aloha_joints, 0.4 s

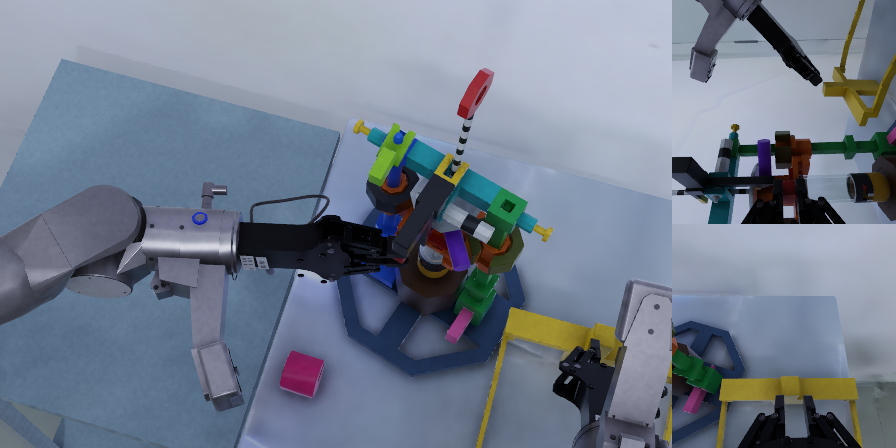R joints 49 59 -69 -131 104 19 -75, 438 -179 119, 74 1 -68, 1 -100 0, 17. L joints -52 49 77 -84 39 -38 25, 460 22 170, 24 -97 1, 0 -1 -100, 12. Camera 104 -29 1031, 39 12 -91, 29 -96 0
[-0.910, 0.859, 1.341, -1.464, 0.684, -0.659, 0.435, 0.17, 0.856, 1.030, -1.206, -2.289, 1.809, 0.324, -1.311, 0.25]

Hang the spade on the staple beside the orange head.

[-0.910, 0.855, 1.342, -1.455, 0.686, -0.670, 0.440, 0.38, 0.856, 1.030, -1.206, -2.289, 1.809, 0.324, -1.311, 0.46]
